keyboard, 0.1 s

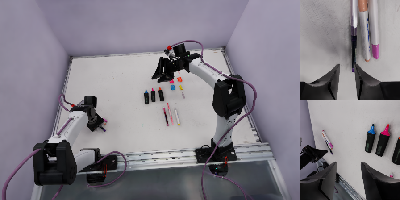R 22 724 538, -74 64 19, 66 74 12, 45. L -307 848 306, -25 95 20, 68 3 73, 26. Camera 889, -2 87 48, 100 2 0

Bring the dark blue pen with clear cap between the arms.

R> w1 L> f5
